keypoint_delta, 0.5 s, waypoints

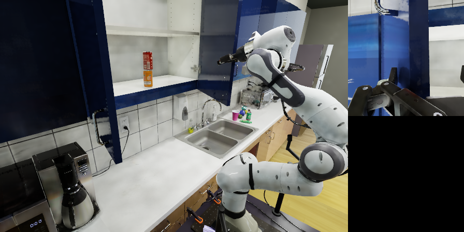R 269 86 1003, -47 37 80, -86 2 -51, 88. Camera 888, 0 37 93, 100 0 0

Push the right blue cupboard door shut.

R435498482479496499488491485
